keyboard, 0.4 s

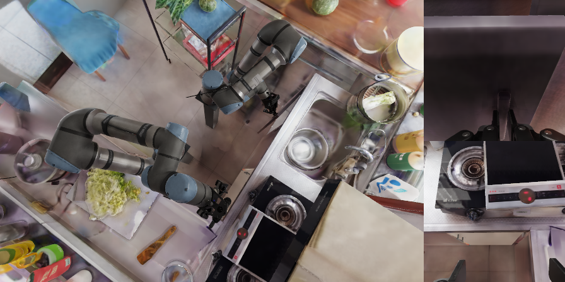R 32 813 -117, 39 89 -25, -55 1 -83, 88. L 460 1382 425, 55 62 -56, -71 -1 -70, 12. Camera 1888, 0 99 16, 100 0 0

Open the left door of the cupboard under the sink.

L> a13 w19 e4 x12
